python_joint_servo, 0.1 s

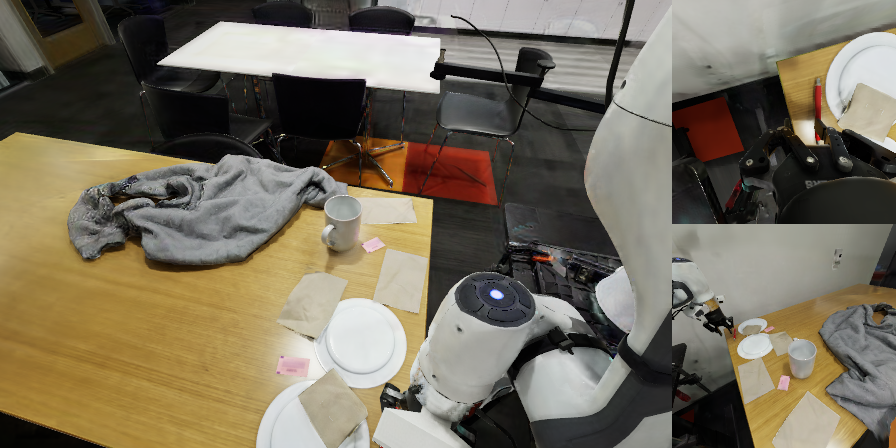R joints 23 34 15 -142 22 184 116, 375 297 35, 4 20 -98, 97 -25 -1, 49. Camera 471 431 650, 17 -67 -73, -97 -25 0
arm.servo_j([0.399, 0.587, 0.261, -2.481, 0.377, 3.203, 2.031])
arm.gripper.move(0.049)

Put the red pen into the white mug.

arm.servo_j([0.364, 0.584, 0.268, -2.480, 0.365, 3.193, 2.010])
arm.gripper.move(0.050)
